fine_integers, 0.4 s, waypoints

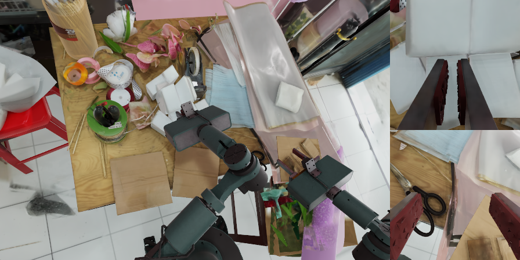R 405 -228 112, 75 16 -64, 32 -94 14, 53. L 602 59 95, 61 10 -79, 22 -97 4, 6. Camera 407 221 721, 21 -28 -94, -24 -94 23
40547,-22785,11163,-27838,-5559,-13240,5296,60155,5851,9534,-29193,-3483,-10114,628

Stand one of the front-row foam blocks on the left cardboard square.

40414,-23022,10861,-27920,-5533,-13186,5330,60143,5853,8691,-29178,-3476,-10107,525
